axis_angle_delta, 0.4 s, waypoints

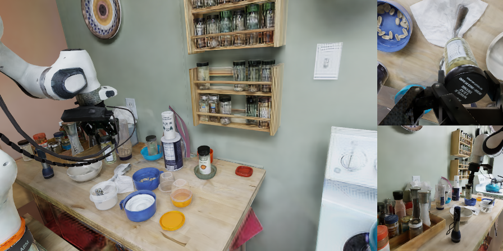R 404 109 184, 18 8 -98, -44 90 0, 50. Camera -72 -607 516, 77 53 -35, 54 -84 -8

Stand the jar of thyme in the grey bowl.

position: -2.7 13.7 -1.0; rotation: 0.47 -0.72 -0.51 1.8; gripper: 1.0
